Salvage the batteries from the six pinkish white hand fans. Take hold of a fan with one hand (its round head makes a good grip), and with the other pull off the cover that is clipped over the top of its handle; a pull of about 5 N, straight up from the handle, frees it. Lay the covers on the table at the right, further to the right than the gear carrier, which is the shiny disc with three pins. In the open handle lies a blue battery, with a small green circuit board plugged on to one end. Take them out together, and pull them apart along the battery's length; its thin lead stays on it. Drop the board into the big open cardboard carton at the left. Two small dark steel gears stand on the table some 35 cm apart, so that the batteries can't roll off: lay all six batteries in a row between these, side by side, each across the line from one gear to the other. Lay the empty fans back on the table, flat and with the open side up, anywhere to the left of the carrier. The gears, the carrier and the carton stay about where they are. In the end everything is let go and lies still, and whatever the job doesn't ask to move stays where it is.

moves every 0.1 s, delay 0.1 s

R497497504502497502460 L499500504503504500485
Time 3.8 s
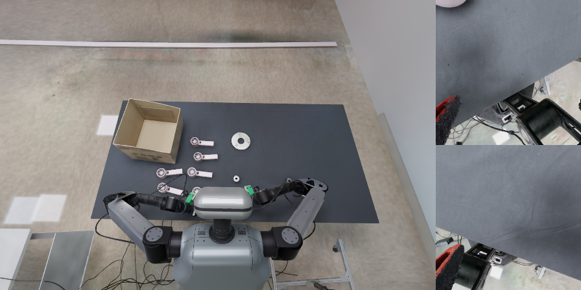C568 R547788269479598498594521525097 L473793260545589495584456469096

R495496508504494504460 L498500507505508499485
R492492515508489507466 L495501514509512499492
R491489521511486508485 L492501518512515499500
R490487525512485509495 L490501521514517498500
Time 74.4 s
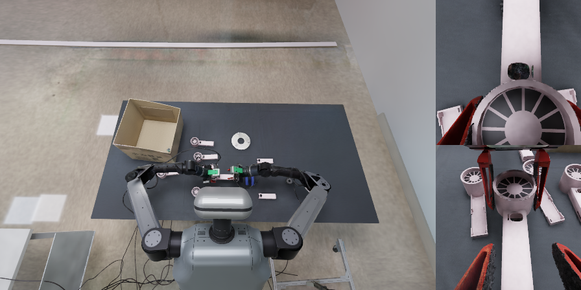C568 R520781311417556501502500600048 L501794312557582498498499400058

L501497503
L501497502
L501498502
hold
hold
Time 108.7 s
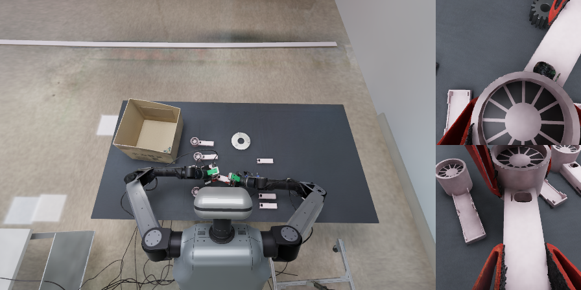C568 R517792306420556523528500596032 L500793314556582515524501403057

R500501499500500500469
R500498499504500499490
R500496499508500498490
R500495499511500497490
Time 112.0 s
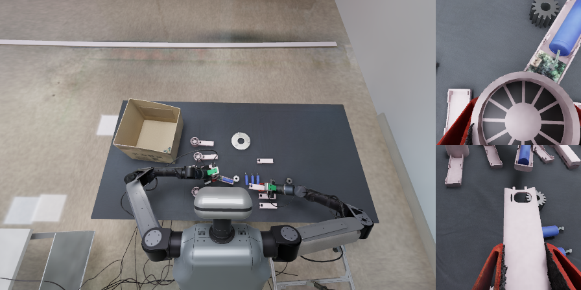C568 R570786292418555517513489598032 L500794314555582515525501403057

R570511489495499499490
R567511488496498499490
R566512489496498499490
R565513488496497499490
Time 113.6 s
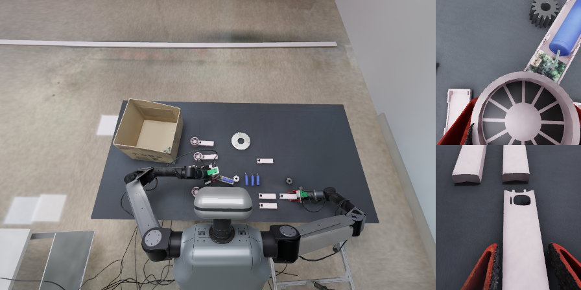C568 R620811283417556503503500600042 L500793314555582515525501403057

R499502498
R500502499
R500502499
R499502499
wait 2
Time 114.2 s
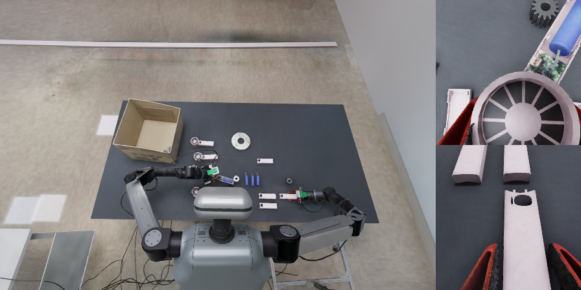C568 R620812283417556502502500600042 L500793314555582515525501403057

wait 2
R500489500
R500477500
R498459501500502499500
R497447504500504497500
R479450507501505497490
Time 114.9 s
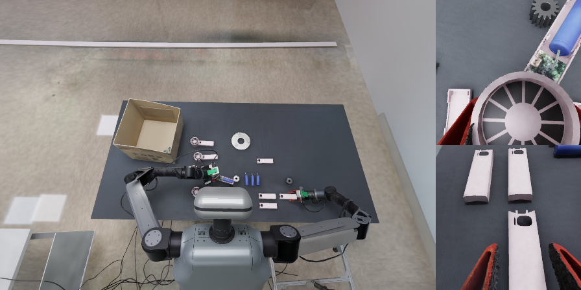C568 R617802282417556501503502600042 L500793314555582515525501403057

R462458511502505496490
R446472511502503497495
R439482513502503498500
R436488512501503498500
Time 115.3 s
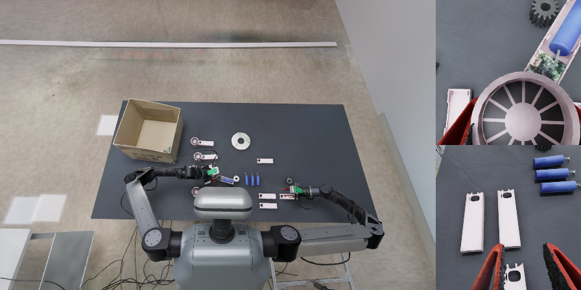C568 R602790286421561507510502599033 L500793314555582515525501403057

R434490512502503498500
R432490513502502499500
R431489512502501499500
R431489512502501499500
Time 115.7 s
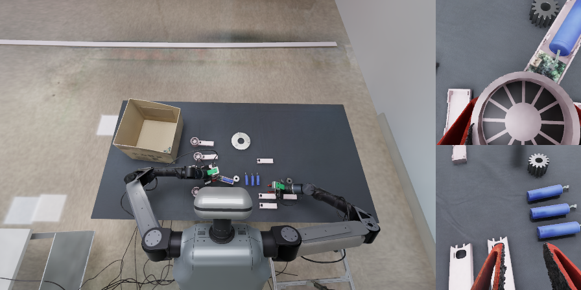C568 R578788291425565512518503598033 L500793314555582515525501403057

R430489511502501500500
R429490512502501499500
R428490511502500499500
R430490511503499499500
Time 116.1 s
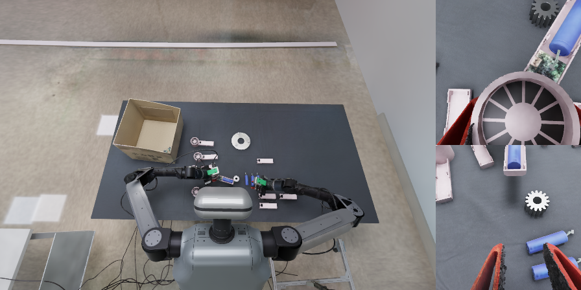C568 R553786297429568517526503597033 L500793314555582515525501403057

R432492511502499499500
R440493510501499500500
R447494508501499500500
R462496507501500499500
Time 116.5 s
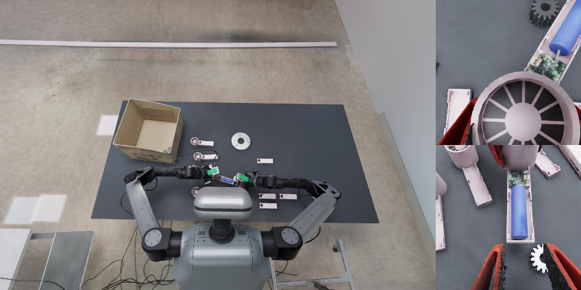C568 R530784302431570518527502596033 L500793314555582515525501403057

R471497506
R484497503
R494498502
R500499502
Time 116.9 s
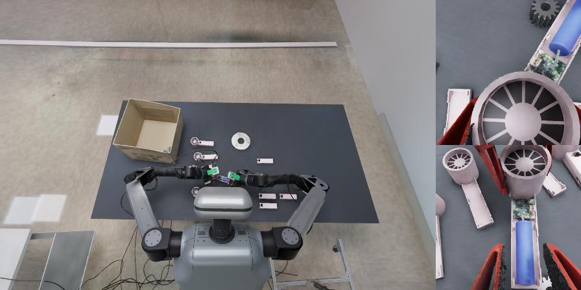C568 R520783304431570518527501596033 L500793314556582515525501403057

R501499502
R501499502
R501499501
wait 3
R498510502500501500500
R496521504
R496525501
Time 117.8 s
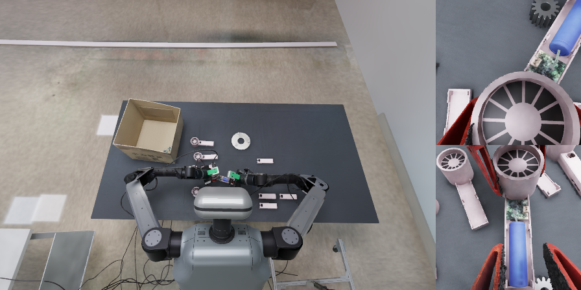C568 R521786306432571521529499596033 L500793314556582515525501403057

R496523497
R497516497499500500493
R498511497499500500493
R498505498
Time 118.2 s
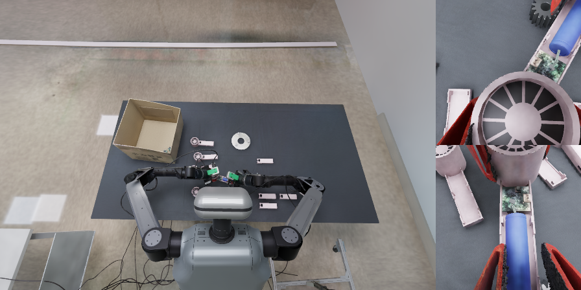C568 R520792306433571521529500596029 L500793314556582515525501403057

R498503498
R498501499500499500474
R499501499500499500474
R499501499500500500482
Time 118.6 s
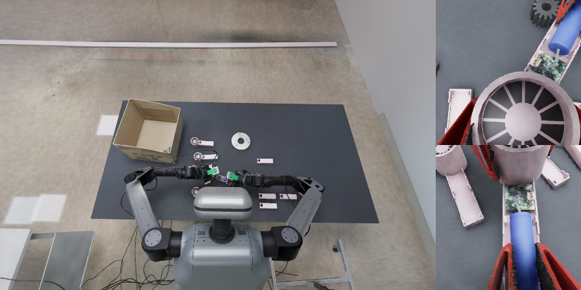C568 R520793306432571520529500596019 L500794314555582515525501403057

R499502499499500500482
R499501499500499500482
R499498499
R500495499
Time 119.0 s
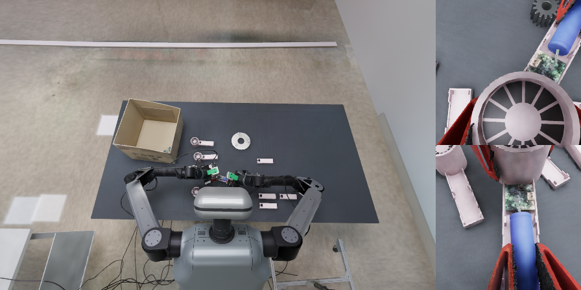C568 R519793306432571520529500596019 L499794314555582515525501403057

R500491499
R500489499
R502480499
R504473498
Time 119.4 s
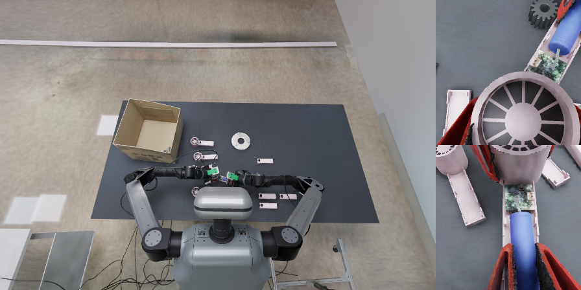C568 R520790305433571519528501596019 L500793314556582514524500403057

R510476498501500501490
R515483498
R512491498
R505495500
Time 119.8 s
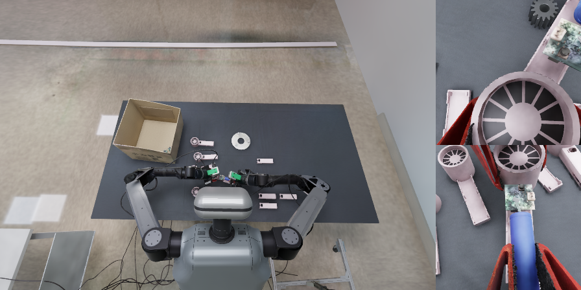C568 R523784305433571520529501596019 L500793314556582514524500403057

R500497499
R500497498
R500497499
R499497499
hold
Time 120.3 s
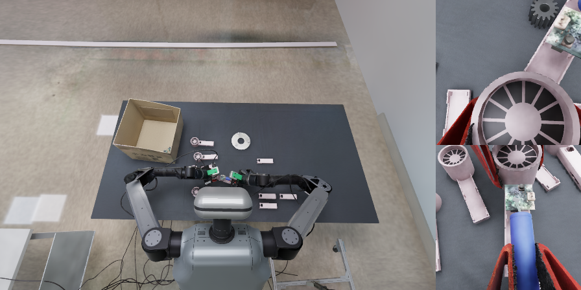C568 R524783305432571520529501596019 L500793314556582514524500403057

hold
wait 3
L490500500
L479500500
L461500501
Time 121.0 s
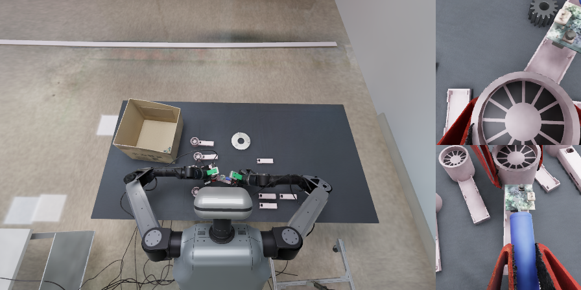C568 R524783304432571520529500596019 L498793313556582514523501403057

L448500502499498501490
L435501504499497501490
L430500505499496501490
L426500506499495501490
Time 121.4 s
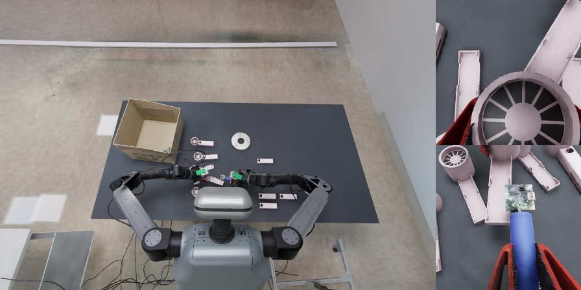C568 R524783304432571520529500596019 L481793313556582512521500402057

L425500506500495501490
L424501507499494502490
L425501506499495502490
L435511506500495501490
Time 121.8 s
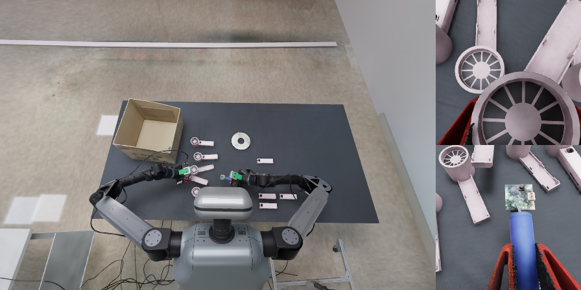C568 R524783304432571520529500596019 L456794313556582511521498402057

L444521505500495501490
L465532500498496501490
L483537498498497501490
L496531496
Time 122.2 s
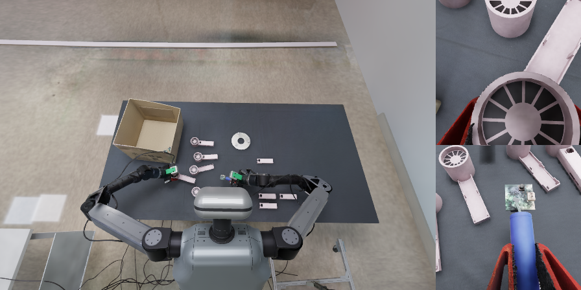C568 R524783304432571520529500596019 L437801316554583514526500403057

L503525496
L504516498
L503511499
L502506500500500499521
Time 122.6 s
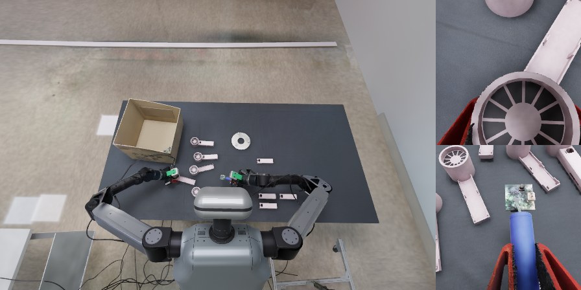C568 R524783304432571520529500596019 L437809315554583513526498403057

L501503500500500499521
L501502500500500500517
L501502500
L501502499
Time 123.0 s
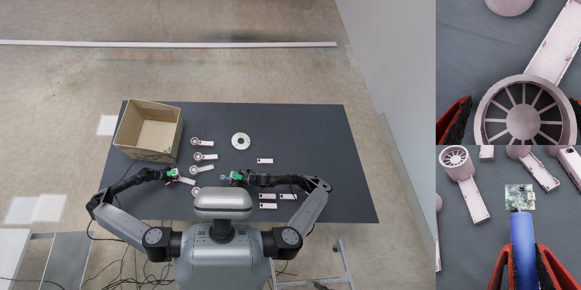C568 R524783304432571520529500596019 L437810316555583513526499403077

hold
hold
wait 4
L500488501
L500475501
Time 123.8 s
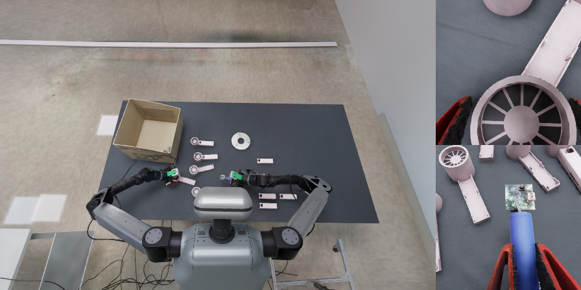C568 R524783304432571520529500596019 L437810315555583513526498403077

L503454502501503499500
L502440502501505498500
L522443504503509497468
L541453505504512496468
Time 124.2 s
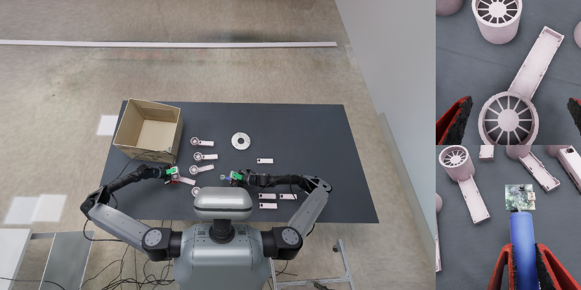C568 R524783304432571520529500596019 L440795314557582509521496402071

L562469502503515494482
L573481500502516494500
L577487497501517494500
L578488496501518494500
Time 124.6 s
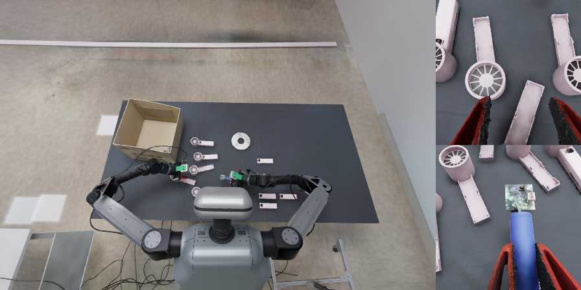C568 R524783304432571520529500596019 L461785314563578501505497400046

L577489496501517495500
L575489497501516495500
L566490496501514495500
L557491496501512496500
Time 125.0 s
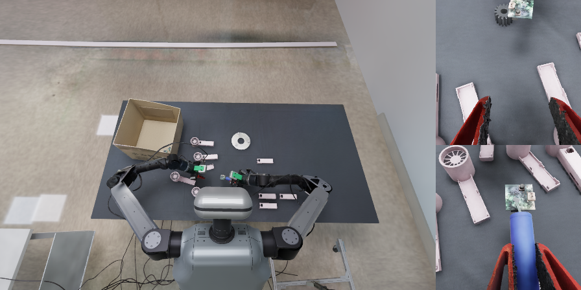C568 R524783304432571520529500596019 L491781313567573487483499402046

L543493497501510497500
L534493497501508497500
L518496498501504499500
L508497499
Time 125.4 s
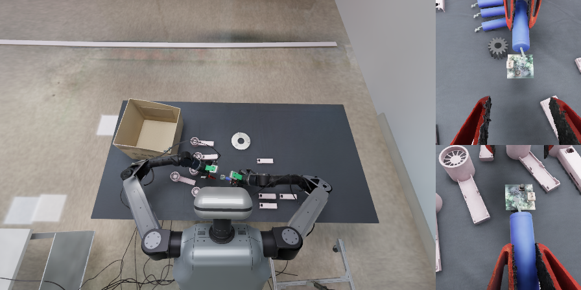C568 R524783304432571520529500596019 L504780311568570481473500404046

L501498500
L500498501
L500498501
L499498501
hold
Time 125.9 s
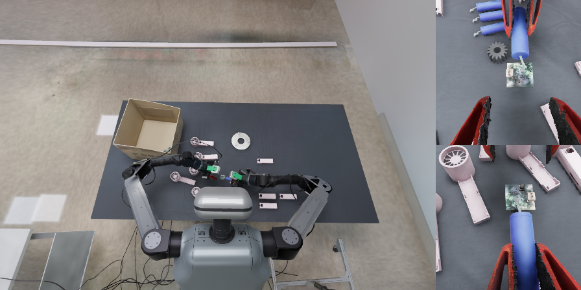C568 R524783304432571520529500596019 L505779311568571481473500404046

hold
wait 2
L507506498
L514511495
L522515491
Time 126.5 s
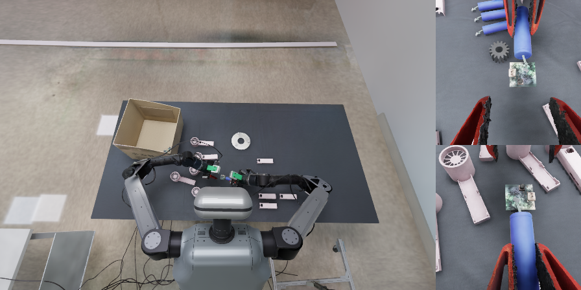C568 R524783304432571520529500596019 L506780312568571482473501404046

L526517489
L523515491
L519511492
L511506495
